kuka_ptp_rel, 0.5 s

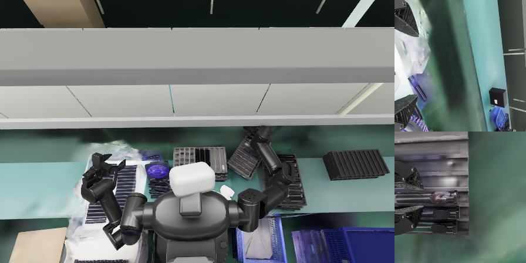R joints -46 -51 49 -80 14 55 64, 521 -464 101, 18 -9 -98, 77 -60 20, 27. L joints 12 15 45 -132 -18 55 -81, 376 442 245, 75 -31 -58, -37 -93 1, 92. Camera -91 -12 1440, 47 -2 -88, -2 -100 1

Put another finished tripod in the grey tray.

R: PTP_REL {A1 0.22, A2 2.50, A3 0.07, A4 5.36, A5 -0.16, A6 -3.29, A7 -2.39}
R: GRIP(25.1)
